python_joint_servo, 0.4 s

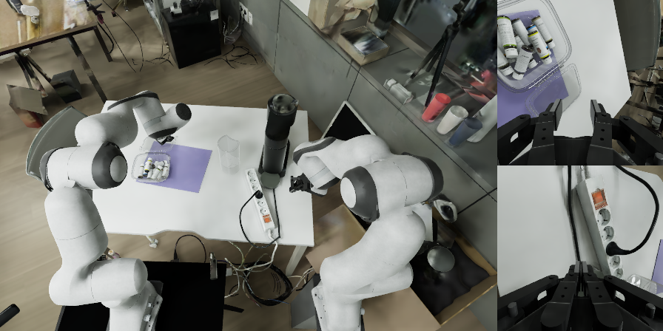R joints 5 8 9 -149 64 151 94, 417 -250 150, 6 47 -88, 11 87 47, 1. L joints 10 32 -18 -104 66 128 113, 687 367 220, 30 56 -77, 43 64 64, 36. Camera -184 -35 1302, 53 -2 -84, -3 -100 0
right.servo_j([0.092, 0.137, 0.163, -2.608, 1.110, 2.639, 1.648])
right.gripper.move(0.001)
left.servo_j([0.178, 0.555, -0.321, -1.819, 1.153, 2.227, 1.969])
left.gripper.move(0.036)

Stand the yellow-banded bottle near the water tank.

right.gripper.move(0.000)
left.servo_j([0.319, 0.725, -0.392, -1.544, 0.670, 1.990, 2.245])
